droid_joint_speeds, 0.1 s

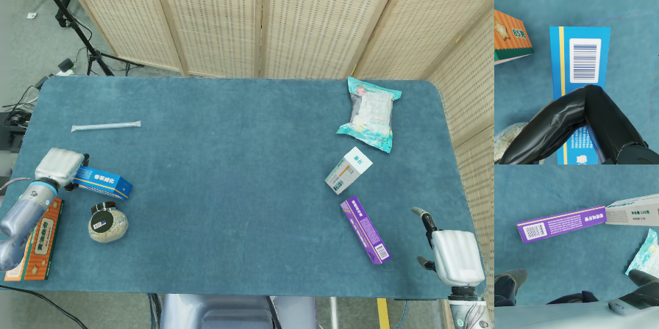R joints 3 -66 3 -92 -87 85 -11, 319 -423 174, 41 21 -89, 87 20 45, 104, tips -13 71 132, -25 164 131, -25 77 86, -40 78 73, -56 70 69. L joints -41 -69 -4 -68 57 34 20, 477 438 77, 0 0 -100, 97 -24 0, 46, tips 8 88 119, 26 130 143, 32 71 98, 44 75 81, 57 70 67. Camera 233 -34 850, 35 0 -94, 2 -100 0

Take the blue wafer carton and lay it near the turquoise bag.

[0.25, 0.39, 0.14, -0.89, 0.53, -0.42, -0.40, 0.00, 0.000, 0.000, 0.000, 0.000, 0.000, 0.000, 0.000, 0.000, 0.000, 0.000, 0.000, 0.000, 0.000, 0.000, 0.000, -0.04, 0.30, -0.02, -0.32, -0.07, -0.06, 0.03, 1.00, 0.000, 0.000, 0.000, 0.000, 0.000, 0.000, 0.000, 0.000, 0.000, 0.000, 0.000, 0.000, 0.000, 0.000, 0.000]
